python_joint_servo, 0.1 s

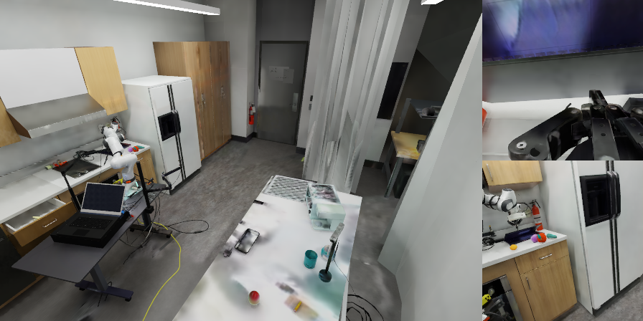R joints 58 53 -23 -57 43 131 -50, 662 -595 335, 51 -15 -85, 24 97 -2, 0. Camera -1600 1720 1543, 19 -86 -48, -98 -21 0
arm.servo_j([1.007, 0.932, -0.402, -0.987, 0.752, 2.286, -0.874])
arm.gripper.move(0.000)

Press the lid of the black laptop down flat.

arm.servo_j([0.985, 1.029, -0.414, -0.890, 0.729, 2.264, -0.821])
